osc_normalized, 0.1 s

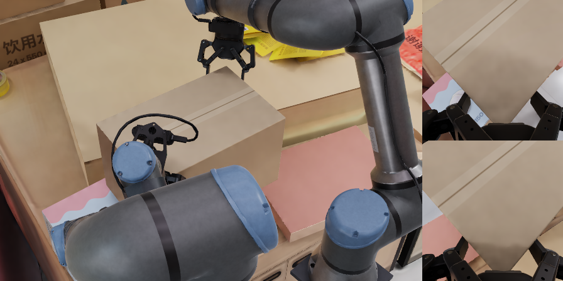R 548 -426 232, -33 43 -84, 79 61 0, 88. L 405 -74 234, 40 -41 -82, -79 -61 -9, 88. Camera -373 455 1311, 52 -47 -71, -67 -74 0

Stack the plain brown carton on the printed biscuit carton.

[0.013, 0.033, 0.000, 0.000, 0.000, 0.000, -0.99, 0.009, 0.033, 0.001, 0.000, 0.000, 0.000, -1.00]
